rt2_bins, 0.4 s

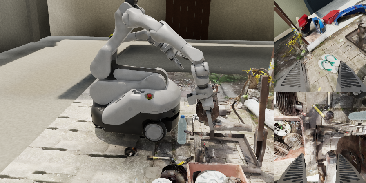R 540 -528 344, 25 21 -95, -9 98 19, 103. L 355 285 465, 80 3 -60, -28 -87 -41, 119. Base. Camera 431 -2029 1056, -19 92 -34, 98 20 0

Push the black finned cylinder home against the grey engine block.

0 128 128 124 128 128 128 33 128 128 128 128 128 128 0 128 128 128
